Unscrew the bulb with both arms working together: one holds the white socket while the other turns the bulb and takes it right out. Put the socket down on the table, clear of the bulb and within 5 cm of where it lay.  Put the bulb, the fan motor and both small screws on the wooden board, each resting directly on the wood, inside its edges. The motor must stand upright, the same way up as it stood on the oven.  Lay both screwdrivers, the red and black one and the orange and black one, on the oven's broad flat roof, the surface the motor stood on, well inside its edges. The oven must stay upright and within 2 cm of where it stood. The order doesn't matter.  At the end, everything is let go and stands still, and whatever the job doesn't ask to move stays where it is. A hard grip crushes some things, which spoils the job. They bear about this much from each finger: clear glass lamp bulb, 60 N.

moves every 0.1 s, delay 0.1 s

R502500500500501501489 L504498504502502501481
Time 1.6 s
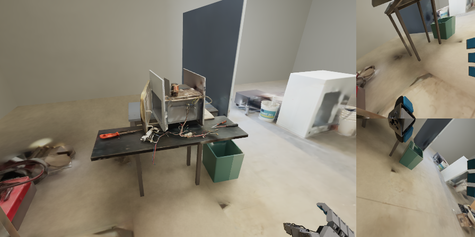C525 R626668362488573567401497487141e621636260 L390693340472539588596509527144e376642253 E500524

R504501501499502503488 L508497508503504502481
R505501501499503503505 L510496509504504502505
R505501501500503503500 L510495509504504502500
R504501501500502503500 L510496508504504501500
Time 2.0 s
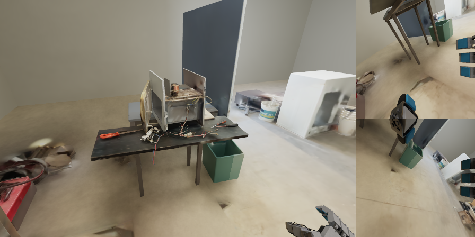C525 R627668362488573567401493490127e621636261 L393691343475533591597511522122e377641255 E500524

R504501501499502503500 L509496509504504501500
R503501501 L505498505502503501500
R503501501500501502491 L506497505502503501486
R504501500500502503491 L509496507503504502486
